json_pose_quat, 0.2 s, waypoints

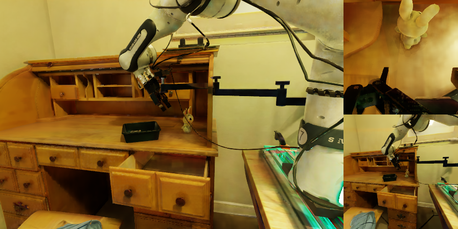R 480 -423 120, -56 -3 -83, -2 100 -3, 83. Camera 233 402 266, 26 -95 -20, -97 -26 -3
{"arm": {"position": [0.480, -0.423, 0.120], "rotation": [0.290, 0.005, -0.957, 0.017], "gripper": 0.083}}

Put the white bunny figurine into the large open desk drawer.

{"arm": {"position": [0.469, -0.434, 0.109], "rotation": [0.310, 0.006, -0.951, 0.012]}}
